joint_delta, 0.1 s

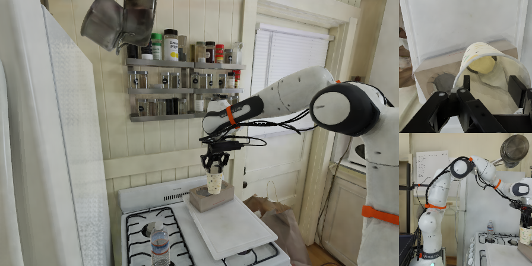R joints -8 12 3 -104 -2 118 17, 626 -61 264, 4 -3 -100, 38 92 -1, 50. Camera 28 553 659, 74 -64 -23, -65 -76 1

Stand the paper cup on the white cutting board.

R488411498380511543471499
